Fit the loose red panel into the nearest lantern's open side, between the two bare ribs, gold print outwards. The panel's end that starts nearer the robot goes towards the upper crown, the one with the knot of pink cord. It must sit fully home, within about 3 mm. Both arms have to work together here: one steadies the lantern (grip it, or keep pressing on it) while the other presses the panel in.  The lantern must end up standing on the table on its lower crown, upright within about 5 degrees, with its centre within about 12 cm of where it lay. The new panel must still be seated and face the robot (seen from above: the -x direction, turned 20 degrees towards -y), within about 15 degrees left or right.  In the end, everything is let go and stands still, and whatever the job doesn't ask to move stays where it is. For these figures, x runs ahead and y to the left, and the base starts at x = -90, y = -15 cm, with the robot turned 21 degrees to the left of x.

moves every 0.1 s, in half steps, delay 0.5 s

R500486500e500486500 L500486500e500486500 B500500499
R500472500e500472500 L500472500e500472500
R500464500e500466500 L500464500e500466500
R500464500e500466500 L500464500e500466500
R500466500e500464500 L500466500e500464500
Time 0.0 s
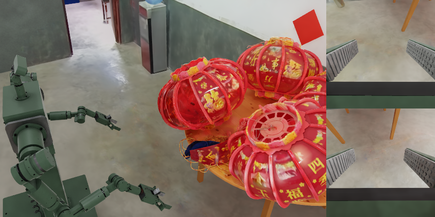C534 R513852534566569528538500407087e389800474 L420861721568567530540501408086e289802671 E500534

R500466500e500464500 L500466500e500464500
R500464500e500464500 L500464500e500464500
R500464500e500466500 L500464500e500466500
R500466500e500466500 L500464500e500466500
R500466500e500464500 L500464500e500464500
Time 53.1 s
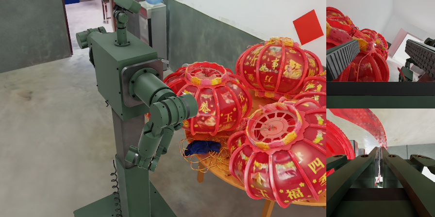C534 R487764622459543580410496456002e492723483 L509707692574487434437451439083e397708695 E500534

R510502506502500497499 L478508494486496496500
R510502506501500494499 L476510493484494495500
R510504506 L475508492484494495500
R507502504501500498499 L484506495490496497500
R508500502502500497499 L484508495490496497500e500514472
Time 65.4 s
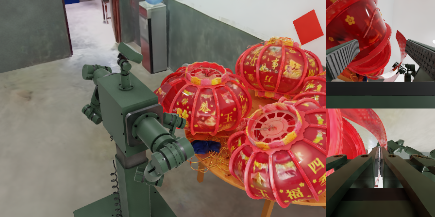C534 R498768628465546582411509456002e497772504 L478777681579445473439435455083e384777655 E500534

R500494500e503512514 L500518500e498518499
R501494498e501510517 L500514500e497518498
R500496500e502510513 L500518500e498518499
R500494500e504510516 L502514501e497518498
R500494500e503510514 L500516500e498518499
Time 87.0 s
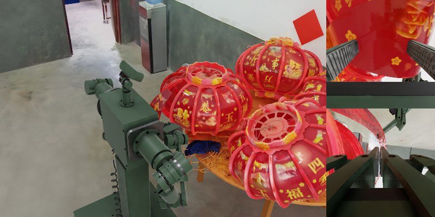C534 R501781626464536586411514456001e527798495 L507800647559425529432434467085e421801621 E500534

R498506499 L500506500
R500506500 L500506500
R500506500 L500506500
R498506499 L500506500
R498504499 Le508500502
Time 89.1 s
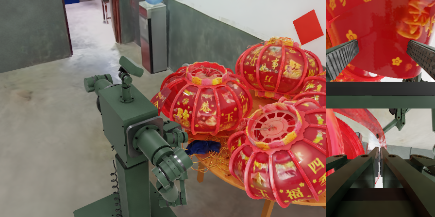C534 R500776626464537586411514456001e526792493 L507794647559425530432434468085e425794627 E500534

Re498494496 Le513492517
Re499494495 Le515492518
Re499494495 Le515492518
Le515492518
Le515492518
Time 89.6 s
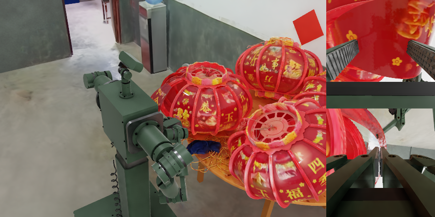C534 R500771626464536586411514456001e527787493 L507789647559425530432434468085e424789625 E500534

Le515492518
Le515492518
R505500503 L503500502499502502500
R511500504 L507500504
R513498506 L509498505
R513498506 L512498507
R511498504501498498499 L510498506
R510498503 L509498505499500502500
R510498503 L509498505e501496491
R509498505 L507498504
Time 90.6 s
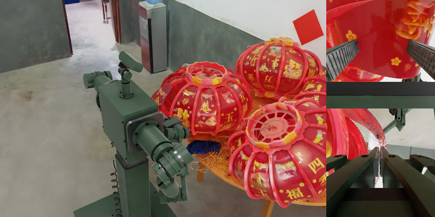C534 R502771627463537586411514456001e528786494 L508789648560425530432434469085e423789624 E500534

R509498505 L509498505
R507498504 L505498503
R505498503 L505498503
R506498501 L505500503
R506498501499500497499 L505498503
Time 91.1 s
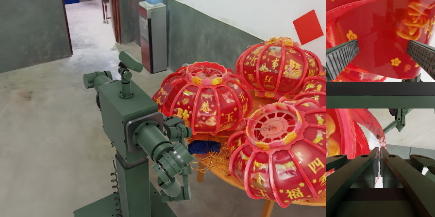C534 R505771628463536585412515456001e530786495 L511789649560426530433433469085e424789624 E500534

R505500503 L505498503e497498489
R503498502 L505498503e497498489
R503498502 L505496503499500502500e493498489
R503498502 L503498502e491498488
R503500502 L502500501
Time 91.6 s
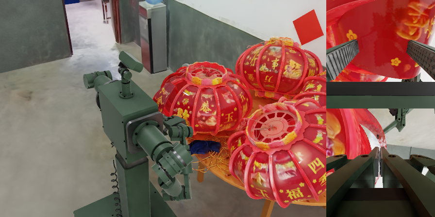C534 R506771629463537585412515456001e532785495 L512789650560426530433433469085e425789624 E500534

R503498502 L503498502
R503498502 L503496502
R504498500 L505498503
R504498500 L503498502
R503500502 L503498502e494498491
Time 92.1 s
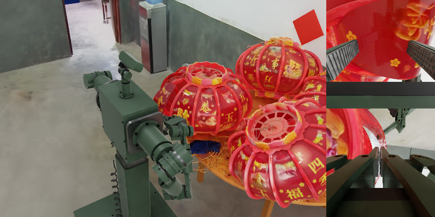C534 R507771630463537585412515456001e532785496 L513789651561427530433432470085e425788624 E500534

R503500502 L503498502499500502500
L503498502e492498490
hold
hold
hold
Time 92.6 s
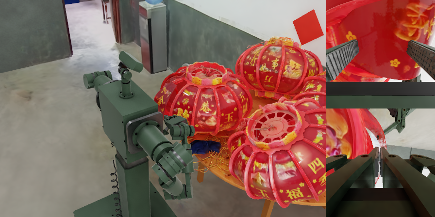C534 R508771630463537585412515456001e533785496 L514789651561427530433432470085e426788624 E500534

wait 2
L500498500499500502500
L502496501e484496476
L500498500498500503500
hold
L500498500498500503500
hold
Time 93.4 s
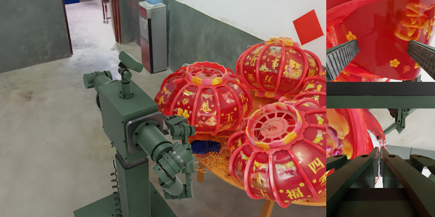C534 R509771630464537585412516456001e533784496 L515788652562428531434431470085e424788622 E500534

hold
hold
hold
hold
hold
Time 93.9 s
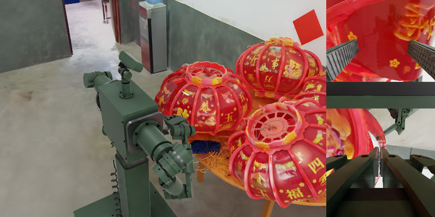C534 R509770630464537585412516456001e533784496 L515788652563429532436429471085e422787618 E500534

hold
hold
hold
L500498500501500498500
L500498500502500497500
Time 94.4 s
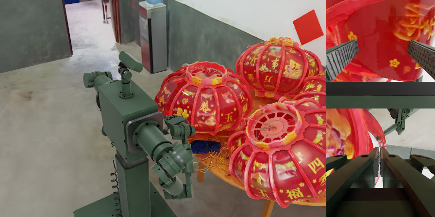C534 R509770630464537585412516456001e533784496 L515788652564430532436429471085e422787617 E500534

L502498501502500497500
L502498501503500495500
hold
L501496503500500496500
hold
hold
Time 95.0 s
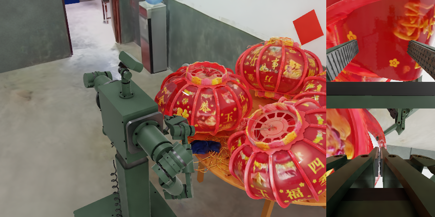C534 R509771630464537585412516456001e533784496 L515788652563428531435430471085e423788619 E500534

hold
hold
hold
hold
hold
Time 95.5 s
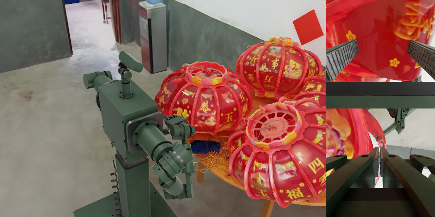C534 R509771630463537585412516456001e533784496 L515788652561427530433432470085e426788623 E500534

hold
hold
R500498500500498500514
R500498500500498500507
R500498500500500500505
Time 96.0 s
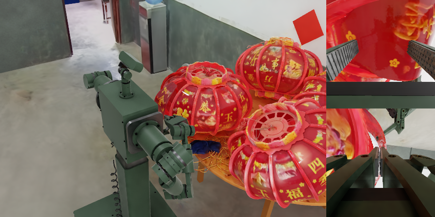C534 R509771630463537585412516456001e533784496 L515788652560426530433432470085e426788624 E500534

hold
hold
hold
hold
hold
hold
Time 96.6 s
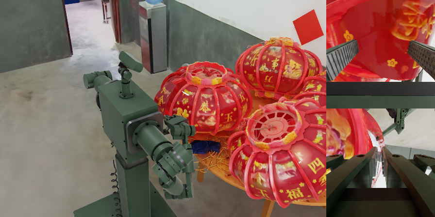C534 R509771630463537585412516455006e534784496 L515788652560426530433432470085e426788624 E500534

hold
hold
hold
hold
hold
R500500500501500498505
R500500500500500500505
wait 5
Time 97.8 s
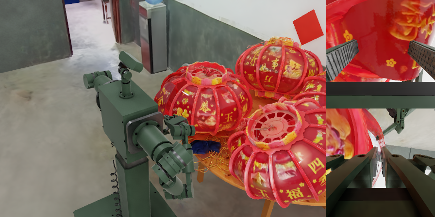C534 R508771630463537585412515455009e534784496 L515788652560426530433432470085e426788624 E500534

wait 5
R504496493
R507492485
R508492484
R509492485
R510490483
R509490482
R507486481
R507482481503500502500
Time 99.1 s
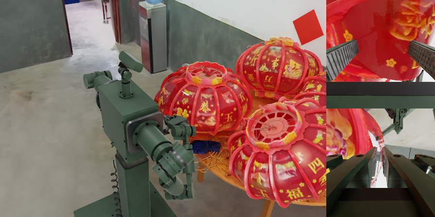C534 R510769627463537585412515455009e535785495 L515788652560426530433432470085e426788624 E500534

R506480483
R505486484502500501500
R504480489503502502500
R502476492505502503500
R501474491504502505500
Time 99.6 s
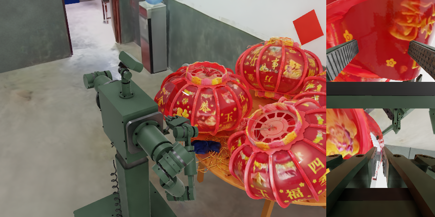C534 R512766622462536585412515455009e536785493 L515788652560426530433432470085e426788624 E500534

R501474491502502504500
R502472492503500502500
R501478494503500502500
R503480499503502502500
R504476500502502504500
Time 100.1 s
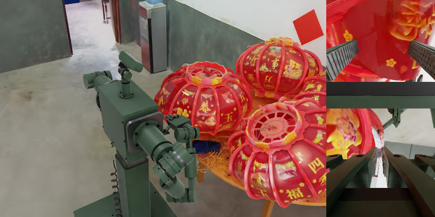C534 R513760619463532587411514457009e536786491 L515788652560426530433432470085e426788624 E500534

R504472500502502504500
R506470501503502502500
R506470501503502502500
R503478499
R505480503503502502506
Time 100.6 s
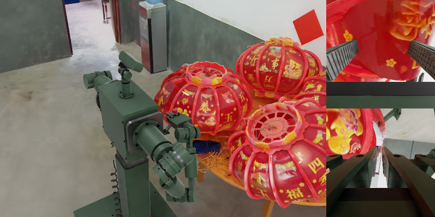C534 R513753618463528588410512458009e536785492 L515788652560426530433432470085e426788624 E500534

R510476506503504502506
R512476507502504504505
R510474506
R510474506502502501500
R509480505
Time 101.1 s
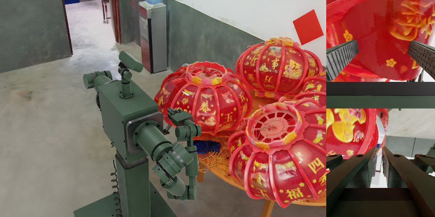C534 R515747618464525590409512460011e537784495 L515788652560426530433432470085e426788624 E500534

R510482506502502501500
R514478508503504502500
R515478509
R515478509501502503500
R515478509502504504500
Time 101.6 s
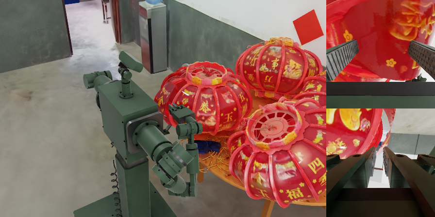C534 R518741620466523591408511463014e538782498 L515788652560426530433432470085e426788624 E500534

R511484509
R511484509502502501506
R515480509502502501506
R517480510502502501505
R517480510502504501500
